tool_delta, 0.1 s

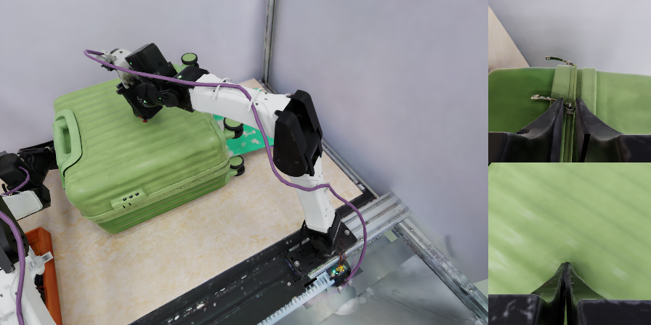R -289 482 533, -76 49 42, 48 -1 88, 0. L -580 631 561, -14 9 99, -2 -100 9, 12. Camera 753, 0 80 60, 100 0 0

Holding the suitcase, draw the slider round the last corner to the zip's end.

R515499493502504500500 L535499485500511500492
